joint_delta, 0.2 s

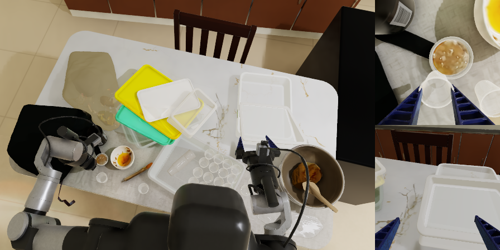R joints 9 -20 5 -135 -10 41 -82, 441 -224 173, 95 14 -28, 16 -99 3, 103. L joints -3 62 5 -99 64 86 113, 301 449 38, 12 -7 -99, -50 -86 0, 40. Camera 38 22 1218, 38 2 -92, 10 -99 2

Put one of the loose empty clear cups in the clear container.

L505523528469526531481498
